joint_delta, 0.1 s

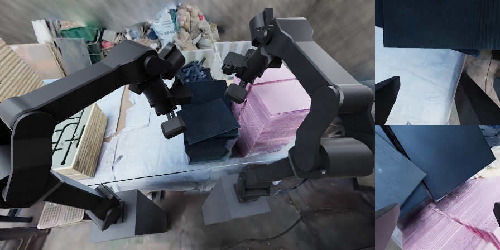R joints -6 80 82 -65 -6 -59, 325 -248 418, 45 5 -89, 74 -59 34, 86. L joints -43 90 87 -74 6 34, 223 -2 380, 9 -22 -97, -97 -22 -4, 86. Camera -80 -8 766, 58 -9 -81, -14 -99 0

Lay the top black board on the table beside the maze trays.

R491529522446493362500
